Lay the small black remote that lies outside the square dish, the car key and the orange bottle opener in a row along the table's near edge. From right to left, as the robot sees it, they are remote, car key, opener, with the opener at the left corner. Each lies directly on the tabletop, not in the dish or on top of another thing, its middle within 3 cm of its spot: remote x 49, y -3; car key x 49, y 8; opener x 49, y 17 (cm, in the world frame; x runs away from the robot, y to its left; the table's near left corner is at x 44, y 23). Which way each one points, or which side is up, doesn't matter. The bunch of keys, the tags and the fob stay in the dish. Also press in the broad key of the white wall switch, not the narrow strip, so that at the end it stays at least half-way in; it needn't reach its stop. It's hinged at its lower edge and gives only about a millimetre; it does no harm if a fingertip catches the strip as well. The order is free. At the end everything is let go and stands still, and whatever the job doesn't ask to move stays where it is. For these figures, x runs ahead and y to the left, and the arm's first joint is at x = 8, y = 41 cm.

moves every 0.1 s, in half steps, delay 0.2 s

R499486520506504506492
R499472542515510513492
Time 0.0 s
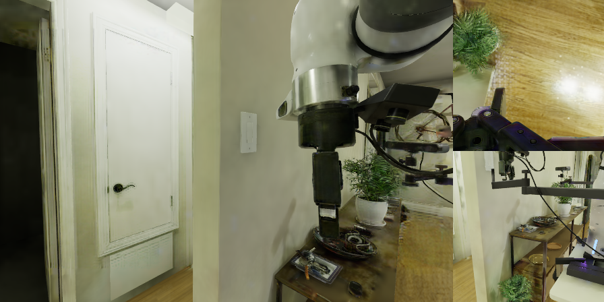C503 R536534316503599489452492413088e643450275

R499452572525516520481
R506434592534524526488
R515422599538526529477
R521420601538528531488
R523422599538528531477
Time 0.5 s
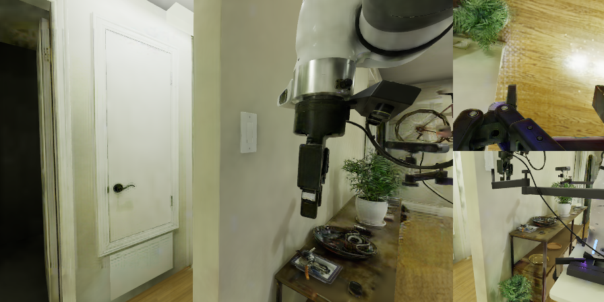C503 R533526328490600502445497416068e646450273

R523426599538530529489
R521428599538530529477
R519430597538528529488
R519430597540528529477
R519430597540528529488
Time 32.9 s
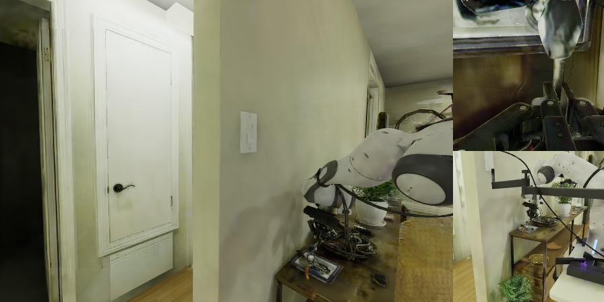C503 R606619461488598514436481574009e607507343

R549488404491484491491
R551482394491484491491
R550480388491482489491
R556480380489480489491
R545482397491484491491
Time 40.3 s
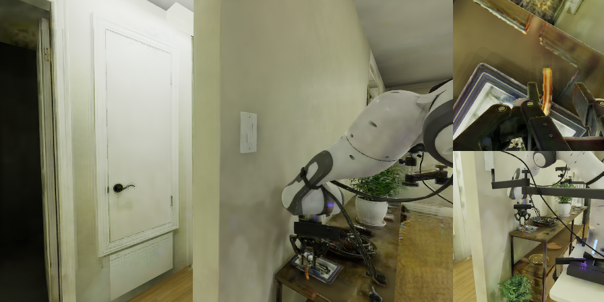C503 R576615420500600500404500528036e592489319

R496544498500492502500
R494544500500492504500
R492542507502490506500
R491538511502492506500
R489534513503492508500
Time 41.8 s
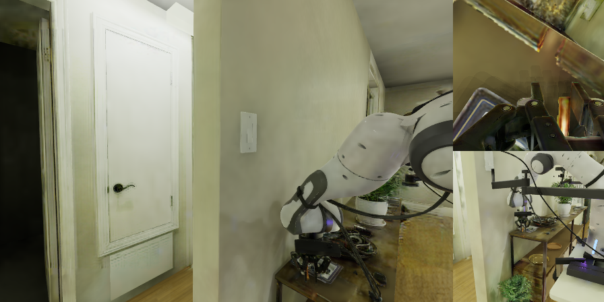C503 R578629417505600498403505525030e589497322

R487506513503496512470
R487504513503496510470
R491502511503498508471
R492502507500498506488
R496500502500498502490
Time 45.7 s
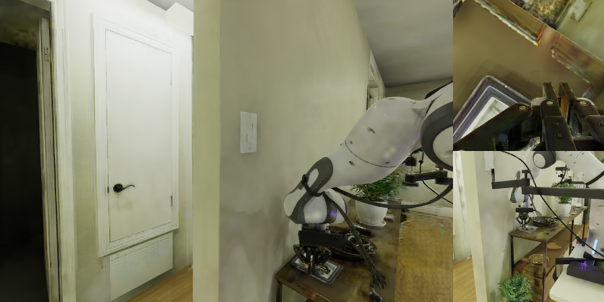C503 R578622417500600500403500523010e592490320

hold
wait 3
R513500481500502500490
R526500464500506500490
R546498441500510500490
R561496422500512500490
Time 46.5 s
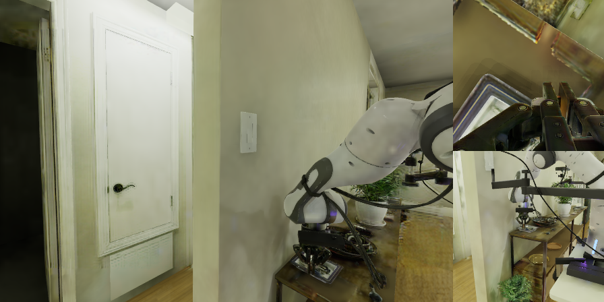C503 R578622417500600500403500524010e592490320

R551488424502510502490
R550482416502510504490
R550478410502512506490
R556478406502512506490
R561480400502514506490
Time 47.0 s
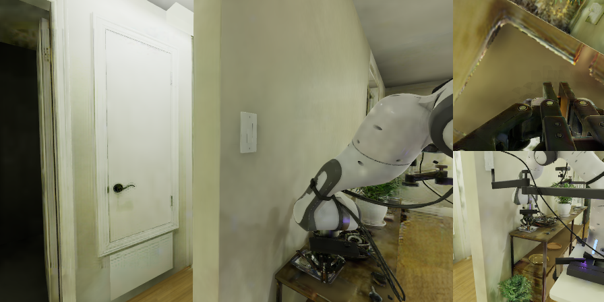C503 R587624409503600499404503529010e593486317

R565480397502512506490
R563482399502512506490
R563482397502510506490
R565484397502510506490
R550484416502506506490
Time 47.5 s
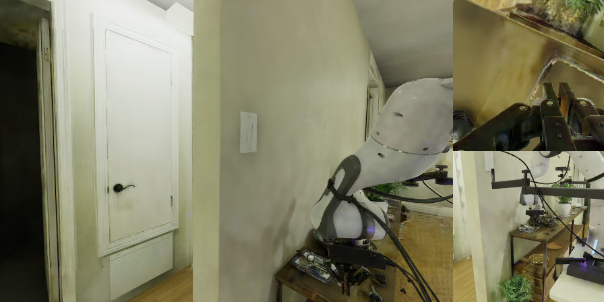C503 R598624396503600498408503538010e597479312

R541498427502504506490
R532514440504504506490
R523524454504502506490
R518530465
R514526477
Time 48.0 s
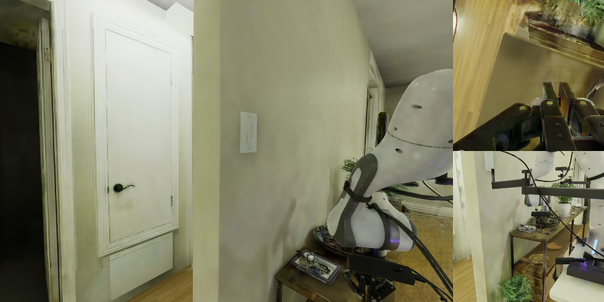C503 R605625385502600498410502544010e600474310

R517524487
R517522491
R516520495
R514516497
R512514499
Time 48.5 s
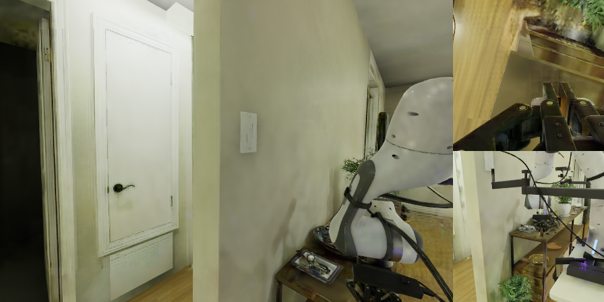C503 R606630381500600498411501545010e600476312

R510510501504496500514
R510508501504496500514
R510506501504496500514
R510504501504496502505
R510486501
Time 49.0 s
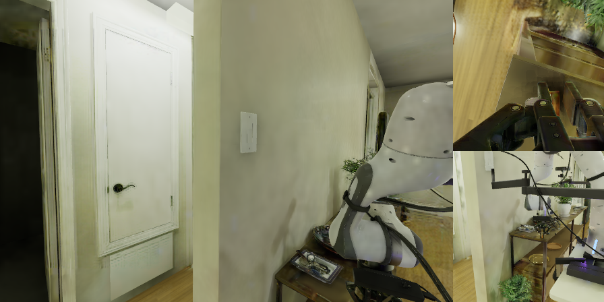C503 R606632381500600498410501544021e599477313

R512468501
R510438497504498500505
R506410494504496500505
R497390480500498502520
R489384463498500504516
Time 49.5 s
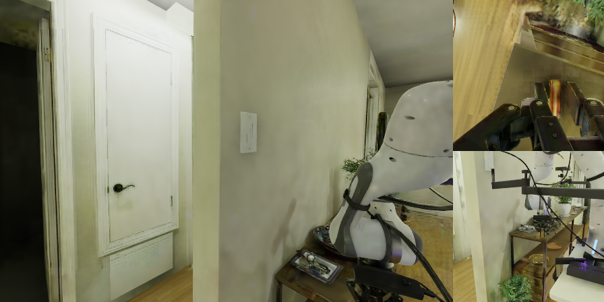C503 R608628385502600501410502543028e600474310

R489400451496502506515
R492420446494502506500
R496452448494502506500
R501474456494500506500
R503488462496500504500
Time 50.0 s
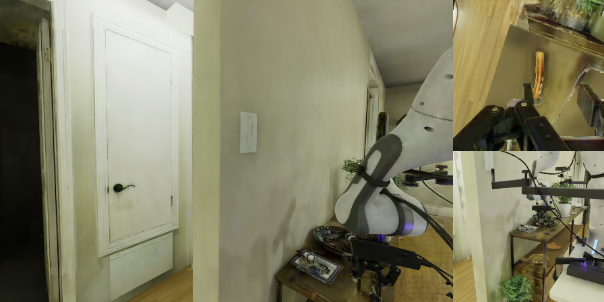C503 R606611385502600502410501543044e606466302

R504494468
R504494470
R502494472
R500494476
R497492482
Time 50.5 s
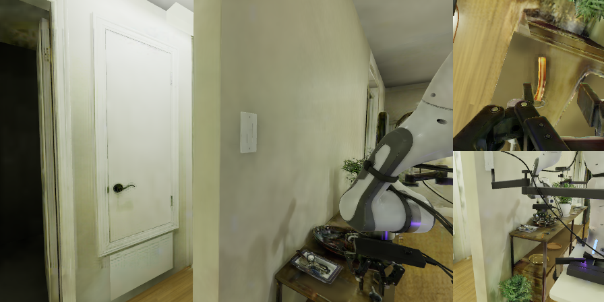C503 R606611382501600500410501543044e609463300

R497494492
R498496500
R500498504
R502502506
R502502506
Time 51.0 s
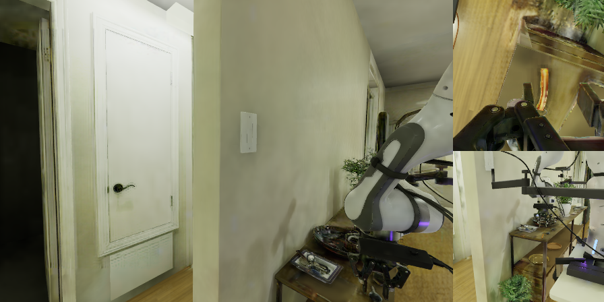C503 R606609379499600499410500543044e612461299

R502504504
R502504504
R502504504
R502504504
R502504504
R502504504
R502504504
R502504504
R502504504
R500502504
R500502504
hold
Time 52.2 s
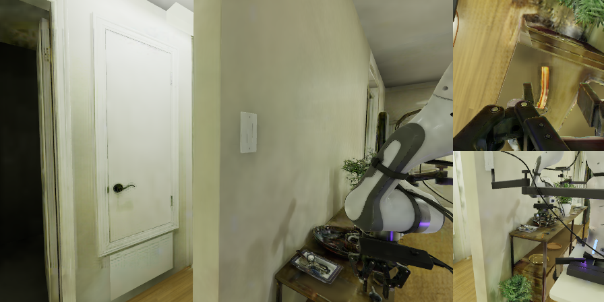C503 R606610379500600500410500543044e612461299

R498498504
R496498504
R496498504
hold
hold
hold
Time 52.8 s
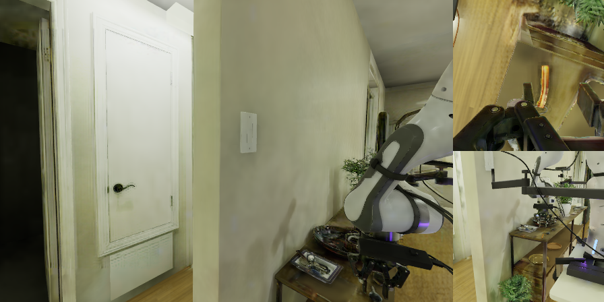C503 R606610380500600500410500543044e611462299

hold
hold
hold
hold
hold
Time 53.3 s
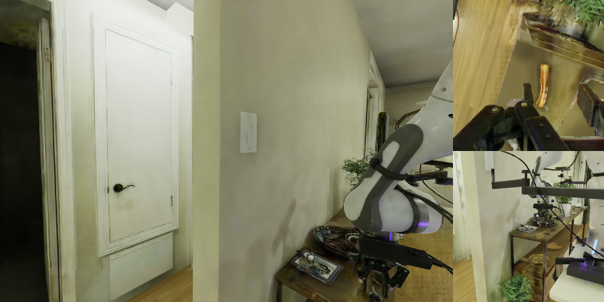C503 R606610380500600500410500543044e611462299

hold
hold
hold
hold
hold
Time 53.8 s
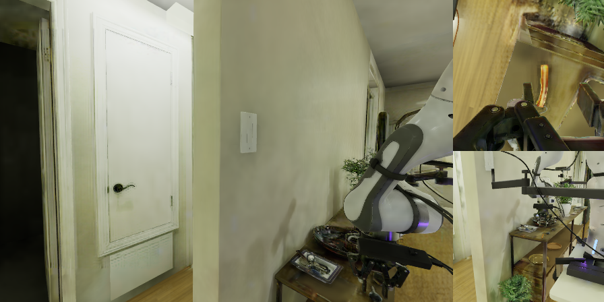C503 R606610380500600500410500543044e611462299

hold
hold
hold
hold
hold
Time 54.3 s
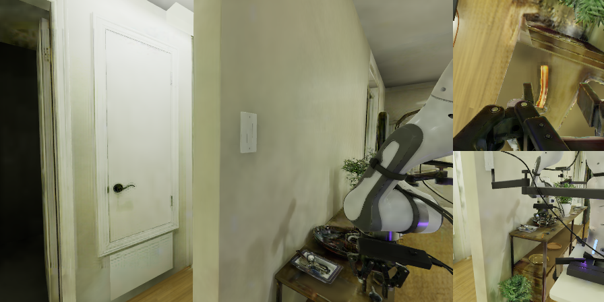C503 R606610380500600500410500543044e611462299

done
